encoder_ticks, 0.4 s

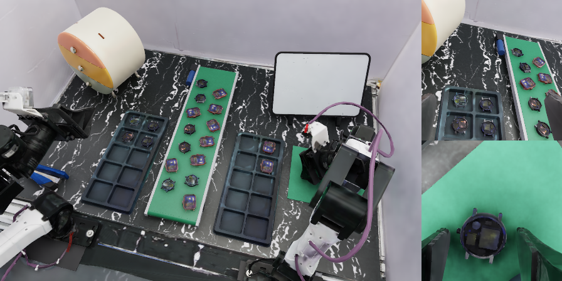R joints -19 101 57 -32 -37 -65, 340 -347 23, 39 50 -77, 78 -63 -1, 56. L joints -21 13 35 -20 -17 -17, 205 267 292, 100 -5 5, -6 -95 31, 89. Camera -192 -159 888, 54 13 -83, 23 -97 0
1826,3200,2695,1685,1623,1313,56,1808,2196,2446,1822,1849,1850,89

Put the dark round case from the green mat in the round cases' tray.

1826,3200,2695,1688,1623,1313,53,1808,2196,2446,1822,1849,1850,89
